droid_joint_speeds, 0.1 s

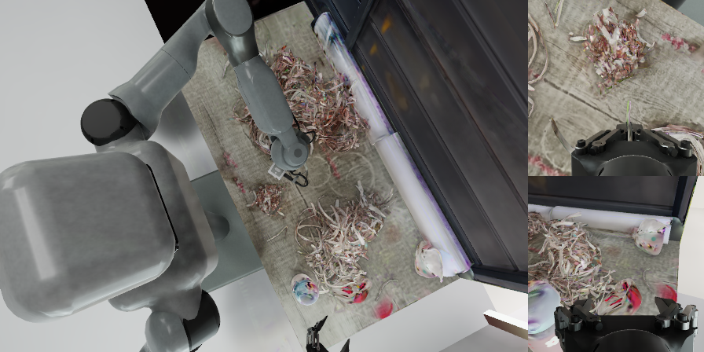R joints 84 -75 -87 115 4 -28 -78, 299 -453 174, 76 31 -57, 37 -93 -1, 89. L joints 149 63 -90 -108 -2 24 62, 351 71 88, -1 3 -100, -57 82 3, 7. Camera 211 -112 1220, 6 15 -99, 92 -39 0

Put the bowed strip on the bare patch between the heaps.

[0.00, 0.00, 0.00, 0.00, 0.00, 0.00, 0.00, 0.00, 0.31, 0.39, 0.03, 0.70, 0.13, -0.47, -0.19, 1.00]
